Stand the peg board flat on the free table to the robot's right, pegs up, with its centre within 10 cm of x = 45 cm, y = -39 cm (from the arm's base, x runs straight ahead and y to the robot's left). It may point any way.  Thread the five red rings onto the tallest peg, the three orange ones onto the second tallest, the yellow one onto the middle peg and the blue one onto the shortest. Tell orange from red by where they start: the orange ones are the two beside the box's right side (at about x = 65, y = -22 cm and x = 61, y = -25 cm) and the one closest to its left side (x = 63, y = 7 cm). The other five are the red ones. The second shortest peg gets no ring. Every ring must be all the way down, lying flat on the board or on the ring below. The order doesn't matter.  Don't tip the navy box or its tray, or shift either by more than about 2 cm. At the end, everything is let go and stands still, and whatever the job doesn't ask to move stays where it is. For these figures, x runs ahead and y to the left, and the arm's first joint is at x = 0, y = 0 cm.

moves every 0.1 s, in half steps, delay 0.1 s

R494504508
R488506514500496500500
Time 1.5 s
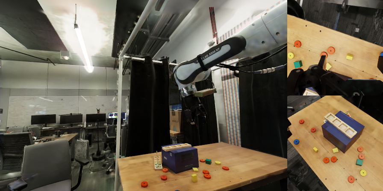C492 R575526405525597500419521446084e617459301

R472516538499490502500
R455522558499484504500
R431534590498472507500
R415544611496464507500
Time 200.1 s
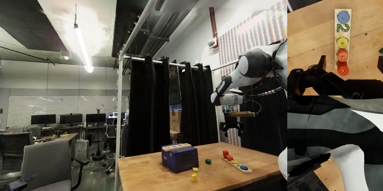C492 R653555458500600501400500505084e619462345

R503496497
R503496495
R501498496
R499498496
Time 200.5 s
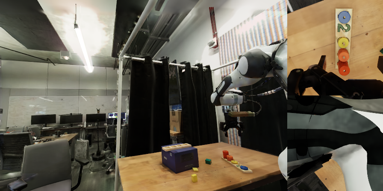C492 R654555458500600501400500506084e619462345

R497498497
R497498497
R497498497
R499498496
R499498496
R499498496
R499500496
R499500496
R499502496
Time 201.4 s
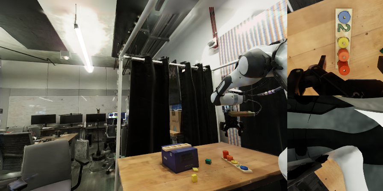C492 R654555458500600501400500506084e619462345

R499502496
R499502496
hold
hold
hold
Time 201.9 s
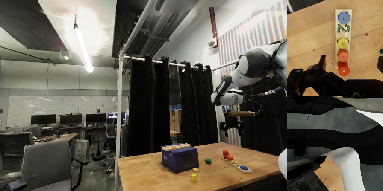C492 R654555457500600501400500506084e619462345

hold
hold
hold
hold
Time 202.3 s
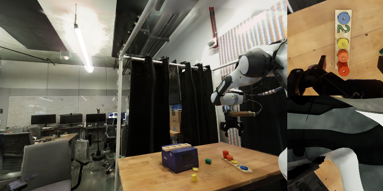C492 R654555457500600501400500506084e619462344

done
